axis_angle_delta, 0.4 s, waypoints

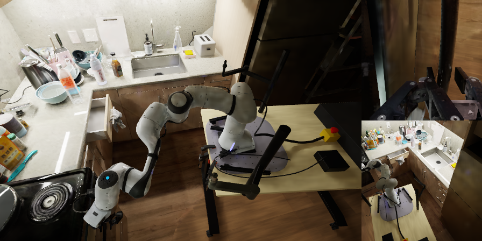R -438 680 -48, -22 25 -94, 26 -92 -30, 36. Camera -673 349 881, 70 -4 -72, -5 -100 0

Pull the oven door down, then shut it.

position: -0.2 0.2 0.2; rotation: 0.65 -0.01 -0.76 0.7; gripper: 3.6
